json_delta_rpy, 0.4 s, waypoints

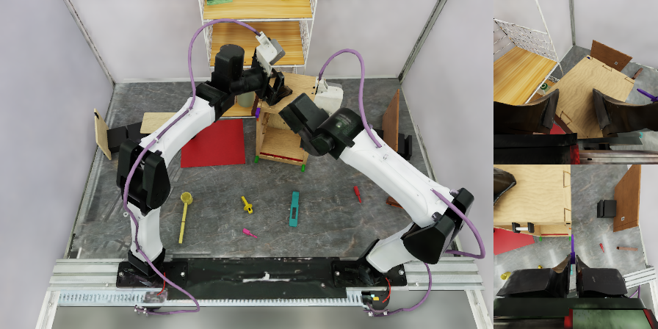R 284 -148 258, 71 -20 -68, -23 -97 5, 8. L 457 -67 289, 47 -86 -21, -88 -47 -4, 69. Camera -189 12 955, 50 2 -87, 0 -100 -3

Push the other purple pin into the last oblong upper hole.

{"right": {"position": {"x": 9.7, "y": 7.0, "z": 14.1}, "rotation": {"roll": 2.3, "pitch": -1.8, "yaw": 0.6}, "grip": 0.00}, "left": {"position": {"x": -3.4, "y": -0.6, "z": -16.5}, "rotation": {"roll": 1.5, "pitch": 2.8, "yaw": -0.5}, "grip": 0.84}}
